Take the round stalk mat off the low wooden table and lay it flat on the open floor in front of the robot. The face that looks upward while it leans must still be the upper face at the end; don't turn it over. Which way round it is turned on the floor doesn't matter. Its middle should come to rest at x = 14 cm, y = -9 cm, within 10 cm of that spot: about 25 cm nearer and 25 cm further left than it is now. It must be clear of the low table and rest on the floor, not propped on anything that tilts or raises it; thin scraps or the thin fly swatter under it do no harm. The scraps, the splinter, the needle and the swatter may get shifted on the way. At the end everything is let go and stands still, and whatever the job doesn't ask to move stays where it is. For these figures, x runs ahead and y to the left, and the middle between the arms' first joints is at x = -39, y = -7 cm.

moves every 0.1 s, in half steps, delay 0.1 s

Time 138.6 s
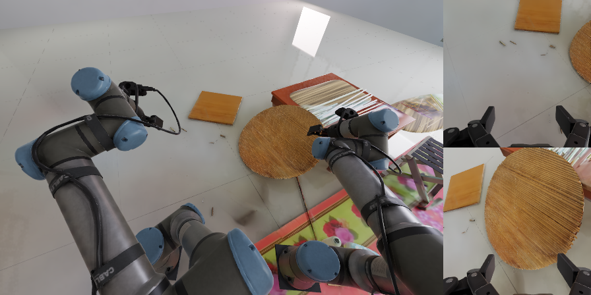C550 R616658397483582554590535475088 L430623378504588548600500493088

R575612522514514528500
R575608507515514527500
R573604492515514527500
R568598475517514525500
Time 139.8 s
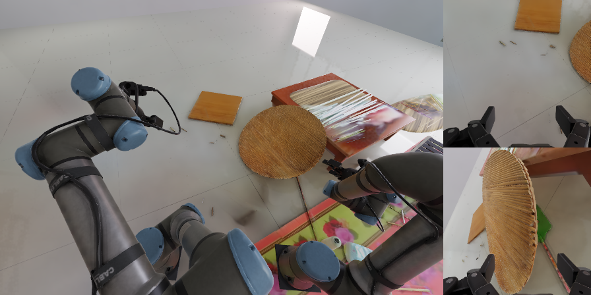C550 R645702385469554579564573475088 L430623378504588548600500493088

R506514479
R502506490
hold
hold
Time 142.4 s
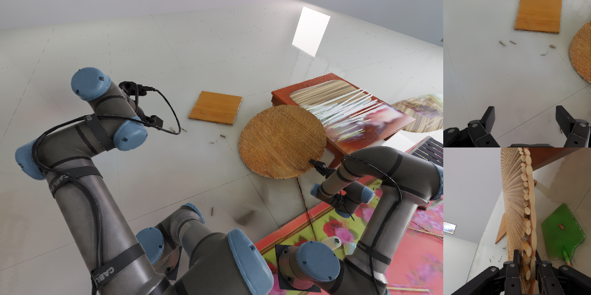C550 R638719405451525583549587502020 L430623378504588548600500493088

R500498500500500500480
R500498500500500500480
R484468488
R465438475
R435416456
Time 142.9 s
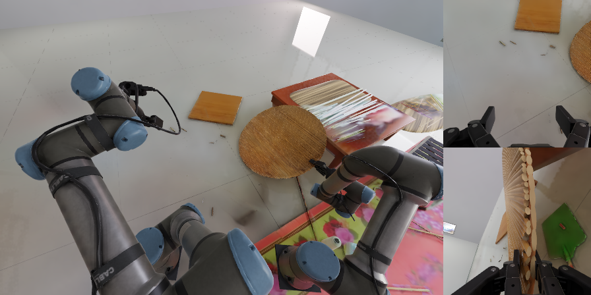C550 R636716404451525583549587502019 L430623378504588548600500493088

R421418449502500499482
R442448463502500499483
R474476485502500499484
R500500500500500500485
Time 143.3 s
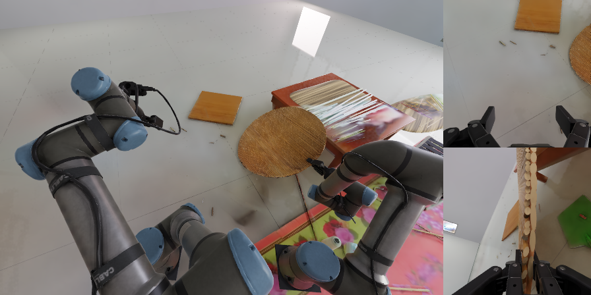C550 R625703397451525584549587502015 L430623378504588548600500493088

R500500500500500500485
R500500500500500500485
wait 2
R468502494497490500490
R391508470491468502490
R300510432487442506490
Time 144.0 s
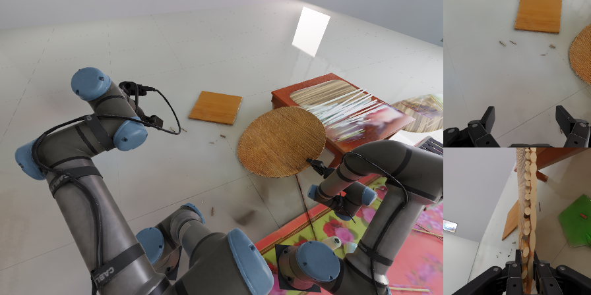C550 R622704396448526582549587503015 L430623378504588548600500493088

R255502395486428512490
R274492381491430514490
R348488405494450511490
R428492451497476505490
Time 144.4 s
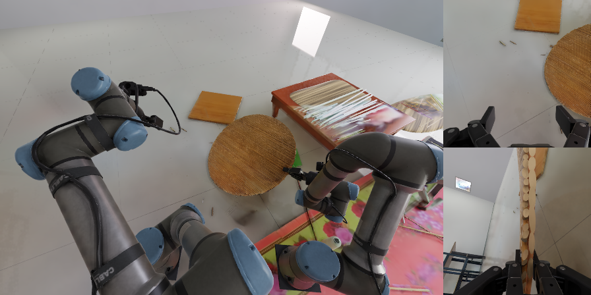C550 R584704379419527553540591515015 L430623378504588548600500493088

R481496487498494501490
hold
hold
hold
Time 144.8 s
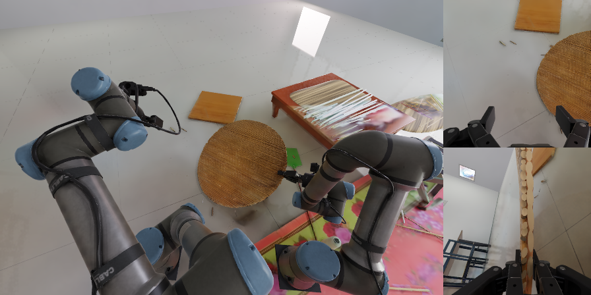C550 R578703375416526547537591516015 L430623378504588548600500493088

R502524506492502497490
R510590515473508487490
R520672517449512475490
R527726500434512464490
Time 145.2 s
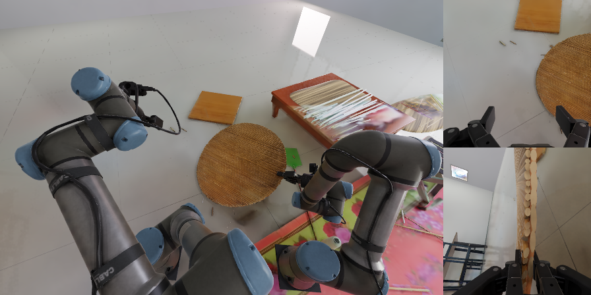C550 R579712377418534546542591506018 L430623378504588548600500493088

R529720475436506463480
R522660467452502473475
R511578480475500487471
R503522495493500495469
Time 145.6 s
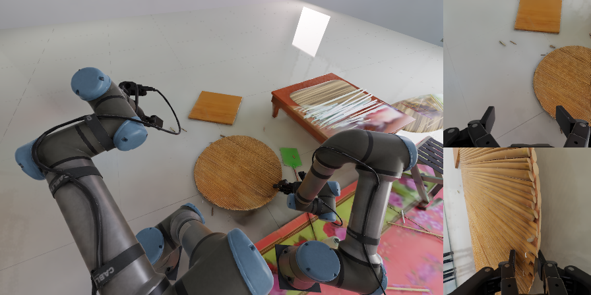C550 R584746374429563532558578475031 L430623378504588548600500493088

R502502499499500498469
R502500499500500500469
hold
R507500496500500500526
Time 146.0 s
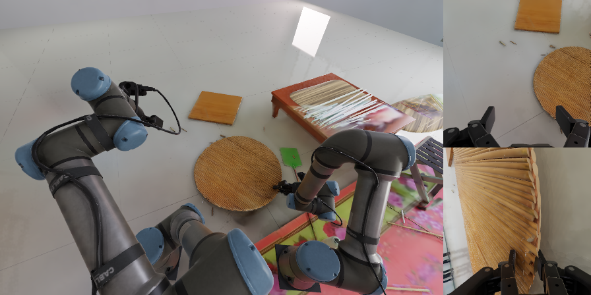C550 R584747374430564531559577474032 L430623378504588548600500493088

R515502493500500500526
R525502489500500500526
R528500486500500500523
R540480481500500500510
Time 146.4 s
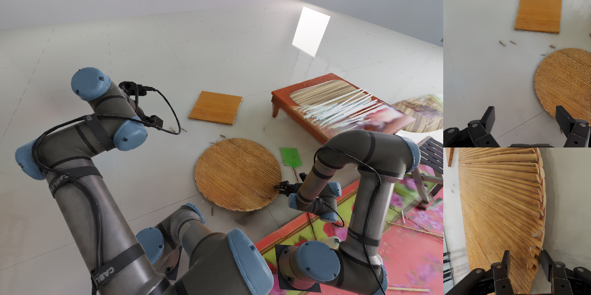C550 R587748372430564531559577474052 L430623378504588548600500493088

R550462478
R556428475
R551410477
R544388480
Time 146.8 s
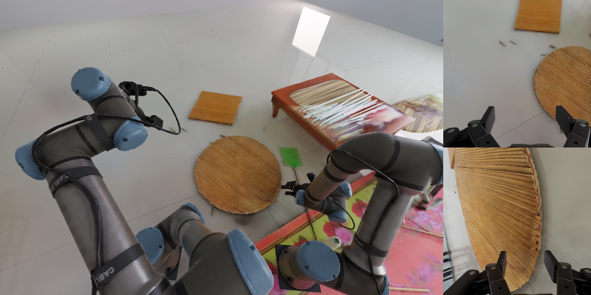C550 R595740368430564531559576474057 L430623378504588548600500493088

R538382483
R522420492
R511464498
hold
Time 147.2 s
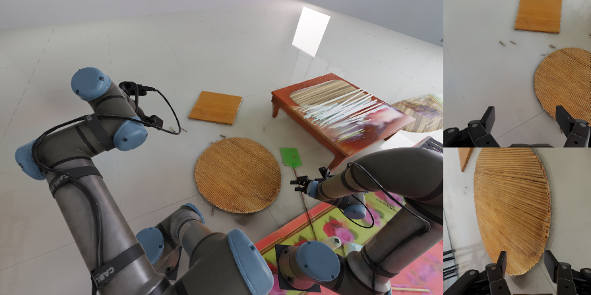C550 R601722366430564531559576474057 L430623378504588548600500493088

hold
hold
hold
hold
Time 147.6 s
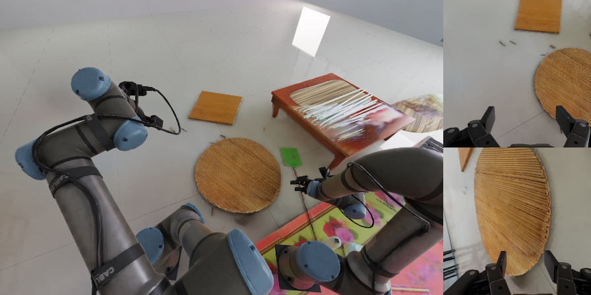C550 R601722366430564531559576474057 L430623378504588548600500493088

hold
hold
hold
hold
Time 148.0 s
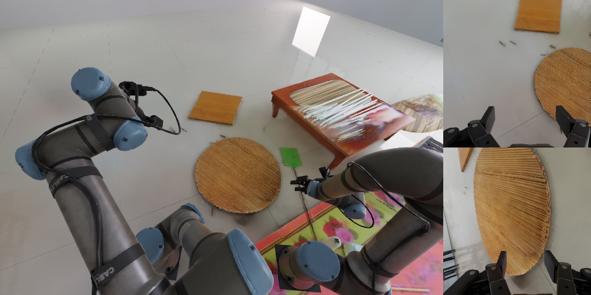C550 R601722366430564531559577474057 L430623378504588548600500493088

hold
hold
hold
hold
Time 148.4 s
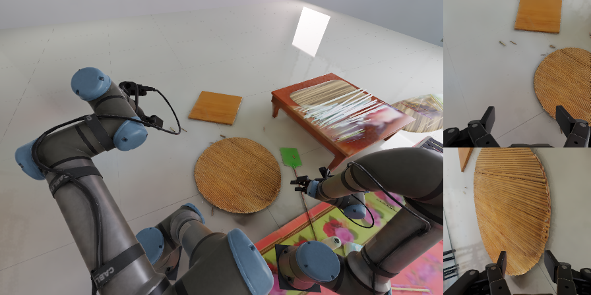C550 R601722366430564531559577474057 L430623378504588548600500493088

done
